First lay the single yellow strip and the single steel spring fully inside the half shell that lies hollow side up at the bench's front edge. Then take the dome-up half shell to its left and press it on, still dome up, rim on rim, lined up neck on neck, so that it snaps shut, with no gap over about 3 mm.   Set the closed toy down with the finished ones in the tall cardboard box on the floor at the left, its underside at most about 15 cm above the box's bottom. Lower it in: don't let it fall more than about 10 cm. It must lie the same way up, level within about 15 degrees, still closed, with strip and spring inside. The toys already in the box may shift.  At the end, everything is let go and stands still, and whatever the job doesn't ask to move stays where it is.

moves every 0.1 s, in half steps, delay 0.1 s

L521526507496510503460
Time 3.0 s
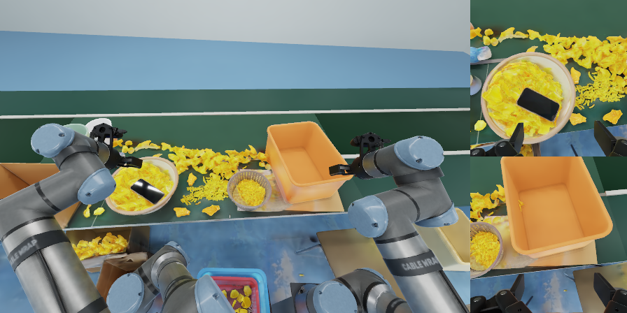C548 R607648360502589546600499497088 L406650365503588547600498497088

L541550514493518505460
L572590522485534510460
L598620530481546513490
L617644536478554515460
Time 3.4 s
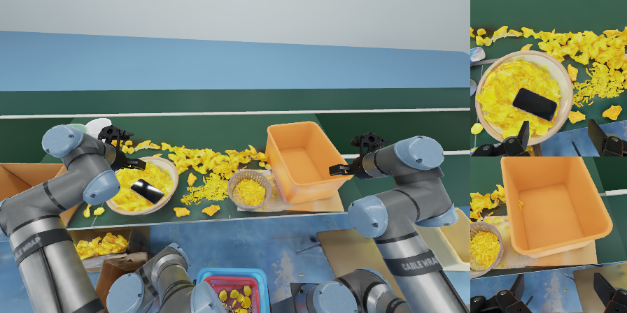C548 R607648360502589546600499497088 L410655367505590544600499490068

L630658538474560518462
L636666540474562518475
L638670541473564519474
L640672540473564519483
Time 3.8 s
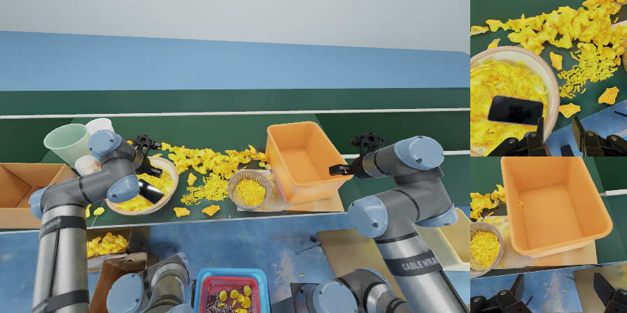C548 R607648360502589546600499497088 L425674372508594533594504467033

L640672540473564519500
L639674539473564519500
L635676537473564519500
L620686531474562518500
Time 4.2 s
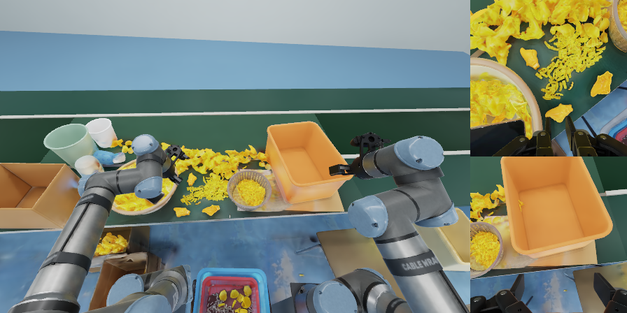C548 R607648360502589546600499497088 L442694377508598520582505442023

L605696525474560518500
L581700516476554514500
L562702507479550513500
L543676501482542511500
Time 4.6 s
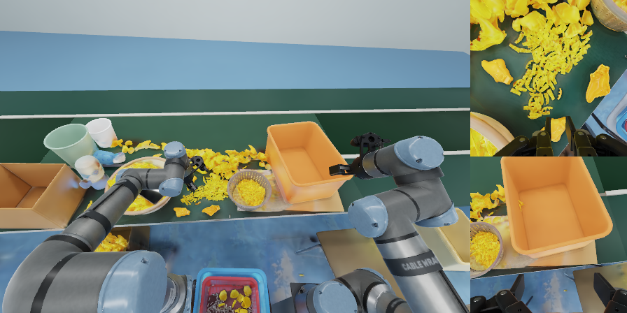C548 R607648360502589546600499497088 L455717381504600508564503424023

L531652499485534510500
L518604496490524506500
L511566497494514503500
L505536498496508503500
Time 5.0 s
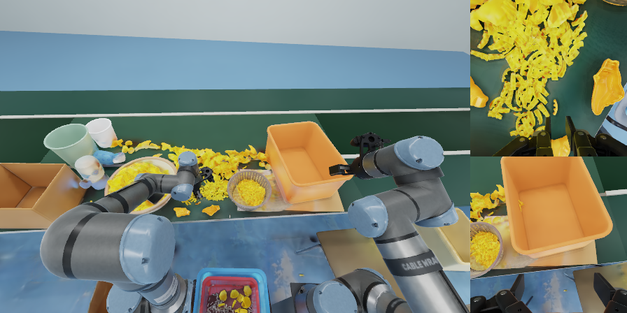C548 R607648360502589546600499497088 L459735381501600501552500415023

L503518499
L501508498
L501504498
hold
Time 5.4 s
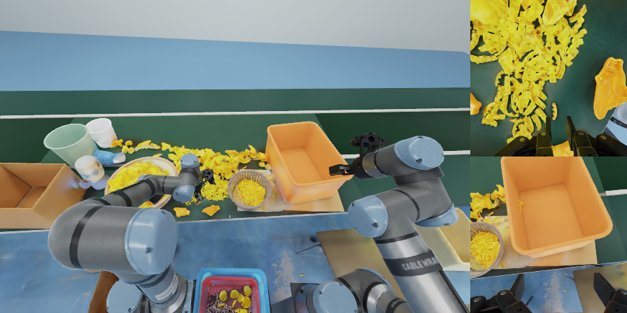C548 R607648360502589546600499497088 L459739381500600500550500413023

hold
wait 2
L497502501500468500523
L497504501500438500523
L496508500500408500523
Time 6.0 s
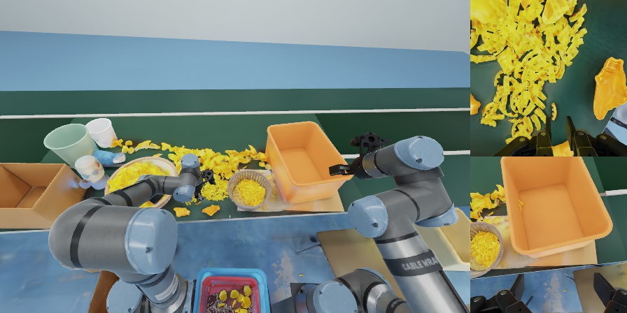C548 R607648360502589546600499497088 L459739380500600500553500415023

L496510500500388500523
L496510500500378500511
L495510502500374500500
L493510501500372500500
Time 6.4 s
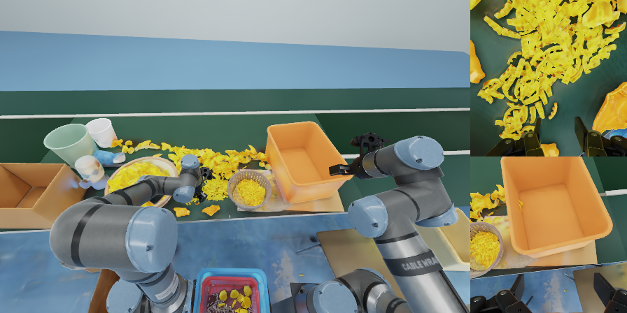C548 R607648360502589546600499497088 L459740380500600500583500445046

L493512501500372500500
L494516499500372500500
L496522500500374500500
L496538500500402500500
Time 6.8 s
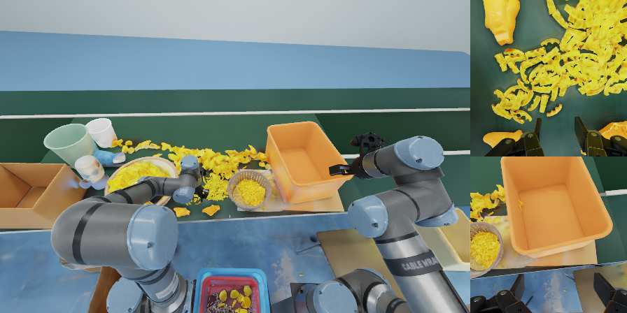C548 R607648360502589546600499497088 L458741380500600500600500495046

L497552501500428500500
L497554501500458500500
L497548501500476500500
L497540501500488500500
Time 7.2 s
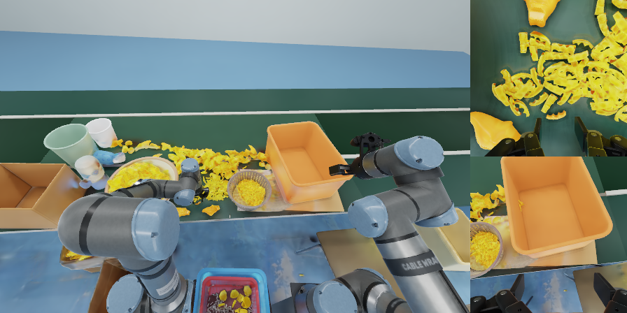C548 R607648360502589546600499497088 L458747380500600500596500528046

L497534501
L500524500500498500460
L500516500500498500460
L500508500500498500460
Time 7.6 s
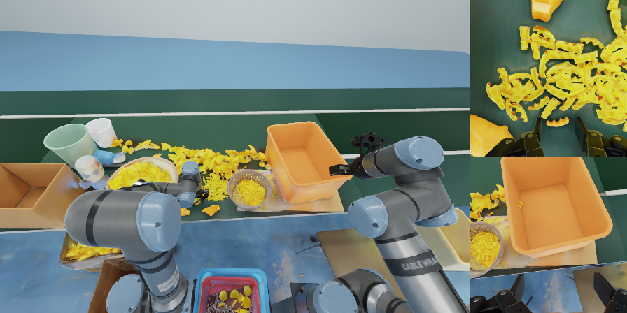C548 R607648360502589546600499497088 L458751380500600500595500531046

hold
L499502502500500500467
L500500500500500500473
L500500500500500500473
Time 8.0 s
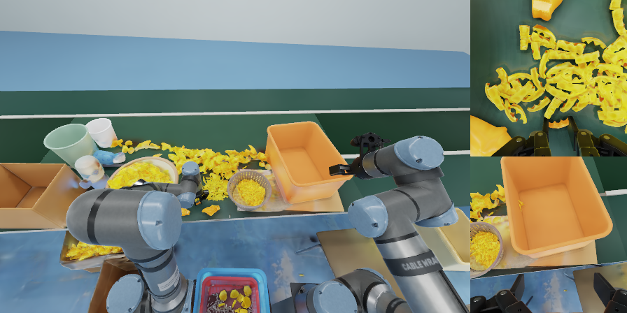C548 R607648360502589546600499497088 L458752380500600500595500532028

L500474500500500500473
L500448500
L505428496500522500490
L509414496501546498490
L517428491501576498490
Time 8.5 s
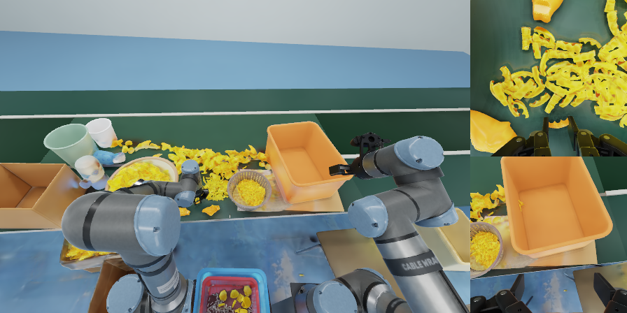C548 R607648360502589546600499497088 L458747380500600499596500530028

L524448486501600498490
L529466484501616498490
L530480483500624500490
L531488481500630500490
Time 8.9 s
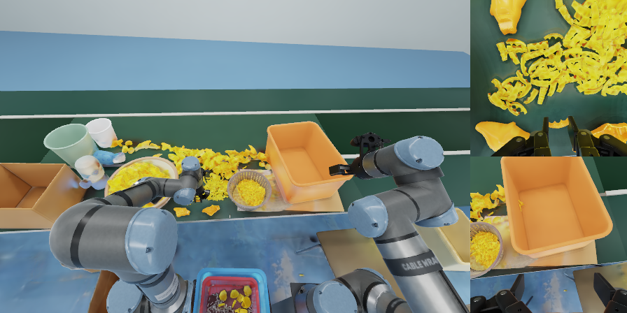C548 R607648360502589546600499497088 L460741378500600499600500492028

L531492481500632500490
L531492481502632501490
L532494479500634500490
L532496479500634500490
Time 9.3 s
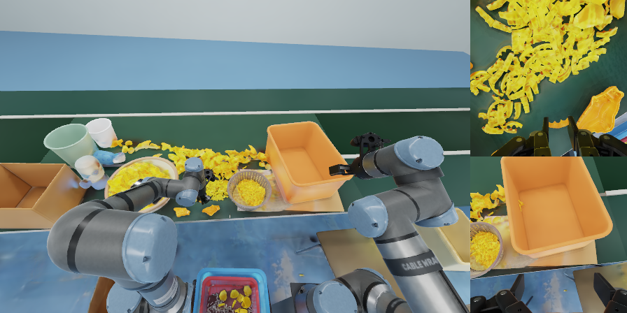C548 R607648360502589546600499497088 L464740376500600499581500441028

L532496479501634498490
L532496479501634498490
L532496476501632498490
L532496479501632498490
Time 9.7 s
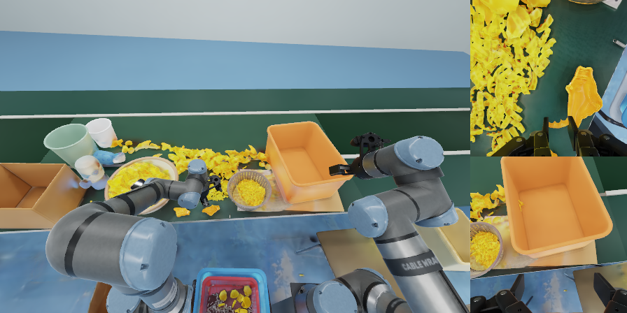C548 R607648360502589546600499497088 L468740373500600499537500407028

L532496479500632500490
L532496479500634500490
L532496479500634500490
L532496479500634500490
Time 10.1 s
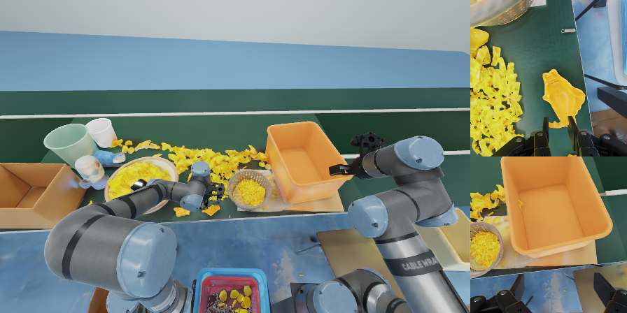C548 R607648360502589546600499497088 L472739371500600500482500402028

L532496476500634500490
L527510481500616500490
L523524483500598500490
L515532490500566500490
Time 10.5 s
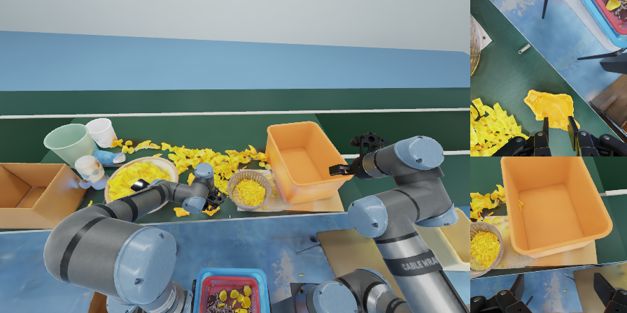C548 R607648360502589546600499497088 L476740368500600500434500425028

L510536494500540500490
L506528497500522500490
L503518499500510500490
L501510498
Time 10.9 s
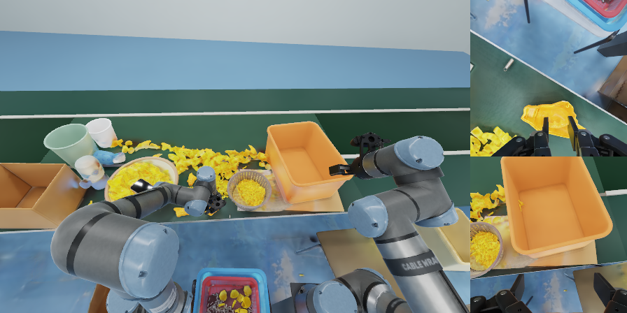C548 R607648360502589546600499497088 L477743367500600500419500441028

L500504500
hold
hold
hold
L500500500500500500514
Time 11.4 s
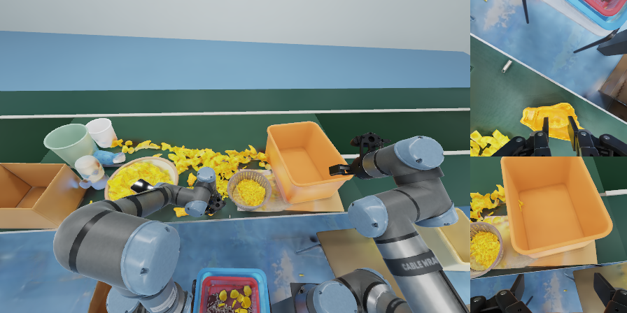C548 R607648360502589546600499497088 L477744367500600500418500442028

L500500500501500498507
L500500500501500498507
L500498500500500500507
L508478498504506500492
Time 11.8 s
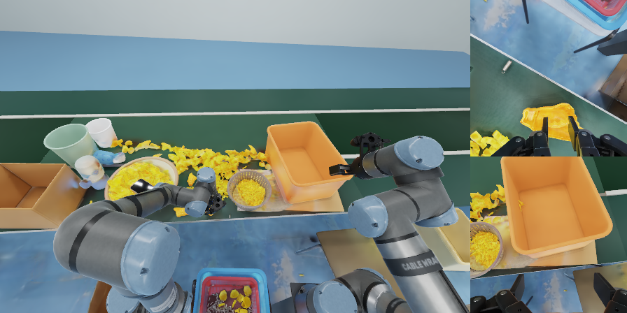C548 R607648360502589546600499497088 L477745367500600500418500442033

L517458494508514502484
L555460480522542506487
L587470468534566510487
L500500500500500500500
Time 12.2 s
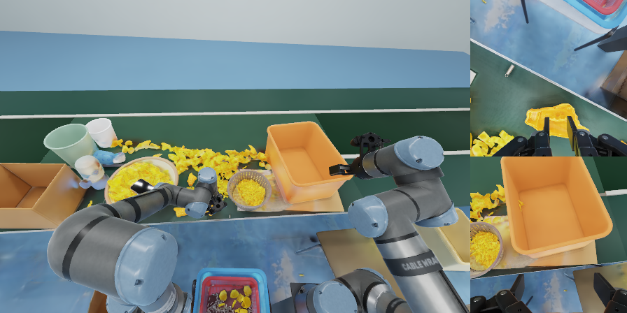C548 R607648360502589546600499497088 L480741366499600504414501448023

L500500500500500500500
L480502507492486498500
L487500507494490499500
L495498504
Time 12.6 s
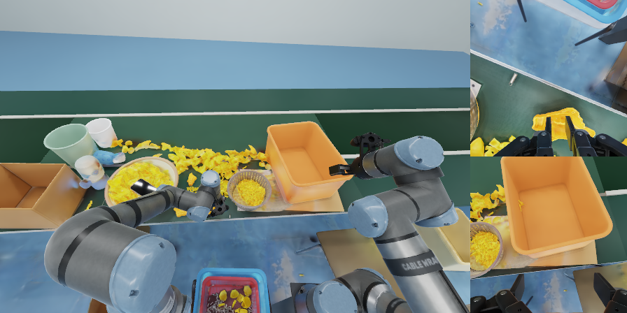C548 R607648360502589546600499497088 L481741365499600506412502452021

hold
hold
hold
hold
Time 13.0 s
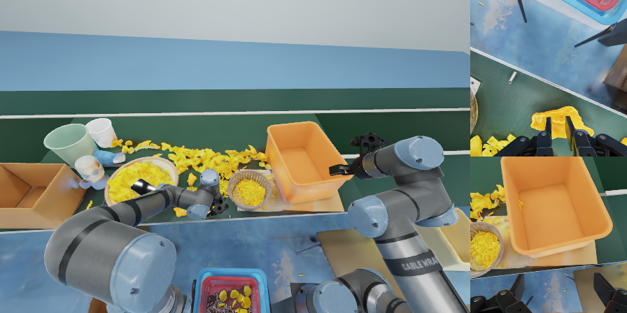C548 R607648360502589546600499497088 L481741366499600505413501451021

hold
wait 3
L527500488512522502500
L556500478522544506500
L590498466536570509500
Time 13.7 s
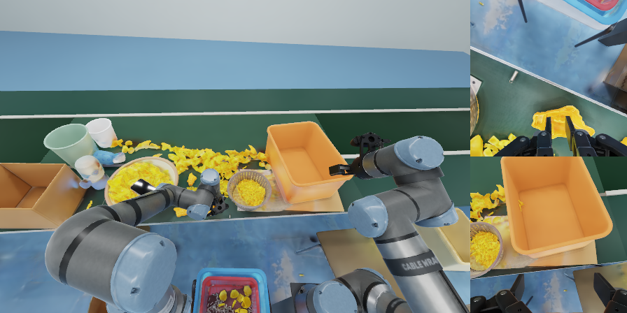C548 R607648360502589546600499497088 L482741366499600506412502453021

L614496456546588512500
L616496457545588514500
L609496458542582512500
L578498468529560509500
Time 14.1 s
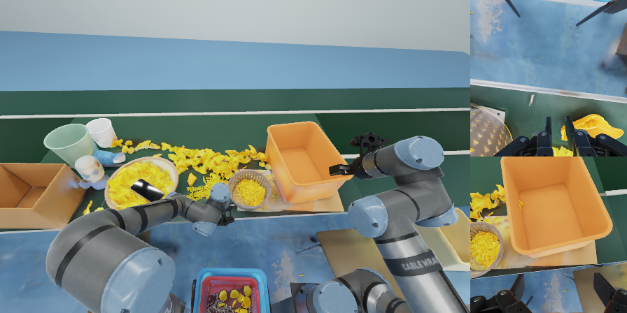C548 R607648360502589546600499497088 L494740362499597523401503484021

L549498477519538506500
L527500485511522504500
L514500492506510501500
L506500494503506502500
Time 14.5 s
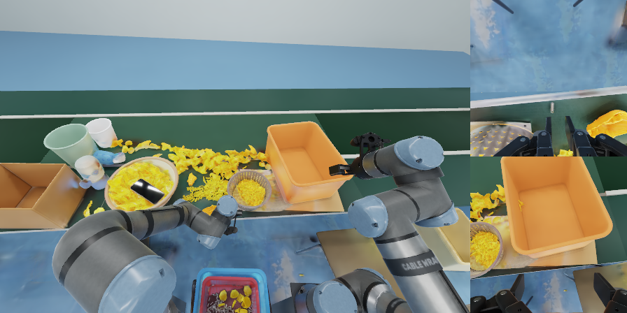C548 R607648360502589546600499497088 L502740359502595532400501503021

L502502497
hold
hold
hold
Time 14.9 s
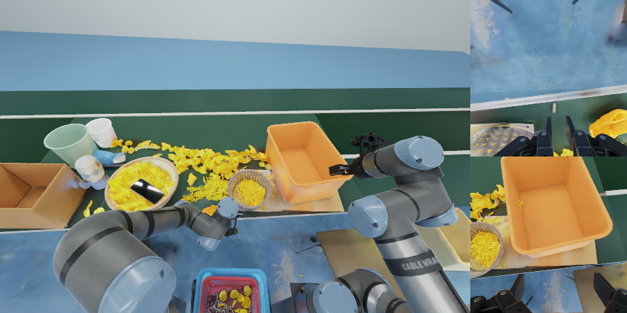C548 R607648360502589546600499497088 L502740358502594533400500506021

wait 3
L501516510
L504534518498496499500
L504548525
L506556531
L505550528
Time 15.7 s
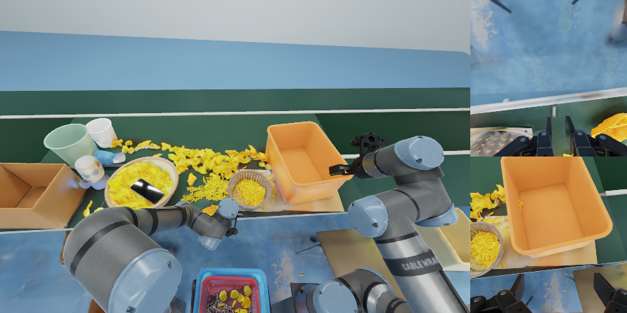C548 R607648360502589546600499497088 L502744359501594533400500505021

L505542524
L504532521
L504526518
L504516514
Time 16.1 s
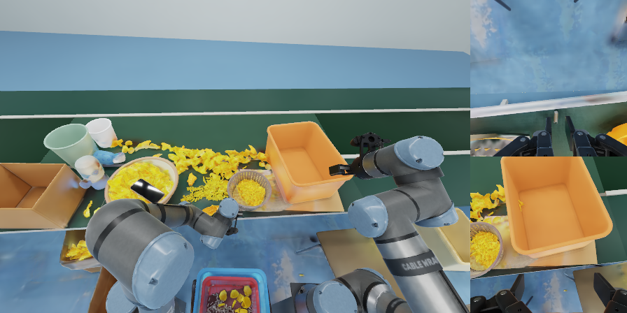C548 R607648360502589546600499497088 L503749362501595533400500504021

L501510510
L502506505501498498479
L503502504501498498479
L503500504501498498479
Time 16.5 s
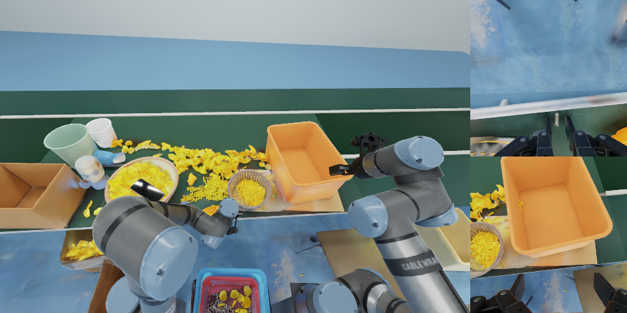C548 R607648360502589546600499497088 L503751363501595533400500504021

hold
L502500501500500500490
hold
hold
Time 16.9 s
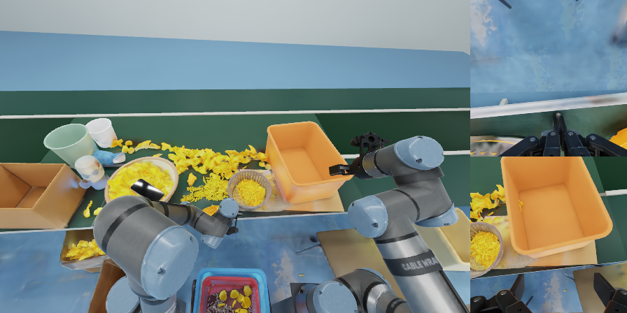C548 R607648360502589546600499497088 L503751363502594533400501503004

L500476488
L499454477
L483428472495512502497
L466412471490522506497
L427428496475550511497
L392448522462574515497
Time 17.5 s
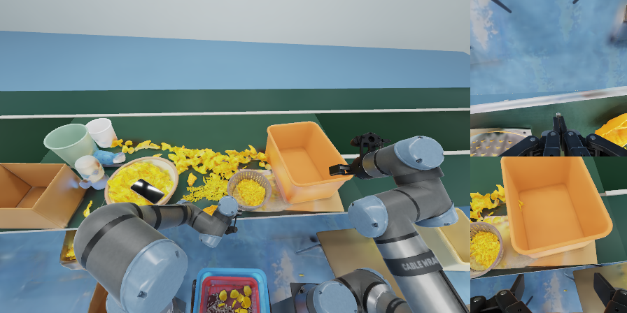C548 R607648360502589546600499497088 L501744361502595531400500508004

L367468545453590517497
L352480559448602519497
L375500551455584514497
L404518540465566510497
